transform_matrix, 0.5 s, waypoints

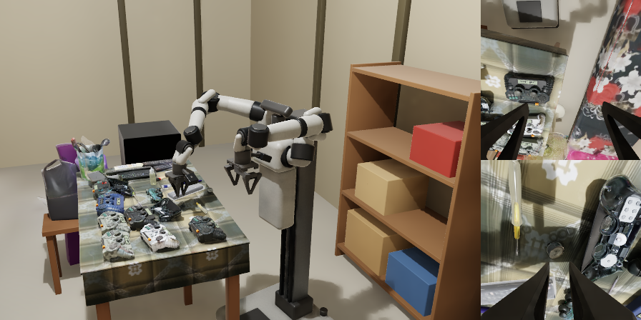R 455 -89 66, 1 0 -100, 100 9 1, 24. L 390 271 211, 0 0 -100, -1 100 0, 89. Base. Camera 1161 1434 816, -51 -79 -34, -84 55 0
right matrix: -0.089 0.996 0.014 0.455 0.996 0.089 0.000 -0.089 -0.002 0.014 -1.000 0.066; gripper: 0.024
left matrix: -1.000 -0.005 -0.003 0.390 -0.005 1.000 -0.002 0.271 0.003 -0.002 -1.000 0.211; gripper: 0.089
base: 0.000 0.000 0.000

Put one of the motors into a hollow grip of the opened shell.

right matrix: -0.095 0.995 -0.001 0.447 0.995 0.095 0.003 -0.091 0.003 -0.001 -1.000 0.055; gripper: 0.023
base: 0.000 0.000 -0.001
